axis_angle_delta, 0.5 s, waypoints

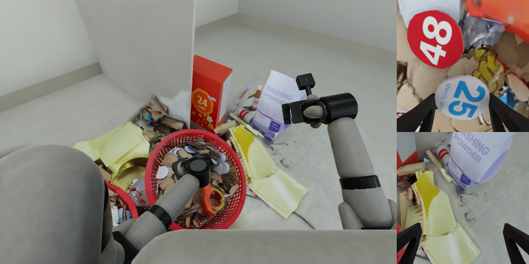R 591 -284 477, 75 -13 -65, 2 -98 22, 89. L 468 119 225, 18 12 -98, -86 -46 -21, 56. Base. Camera 65 60 914, 70 0 -72, 0 -100 0

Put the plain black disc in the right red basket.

right position: 0.0 0.0 0.0; gripper: 8.8
left position: -0.1 0.0 -0.2; rotation: 0.12 0.71 -0.69 0.4; gripper: 7.1
base: 0.0 0.0 0.0
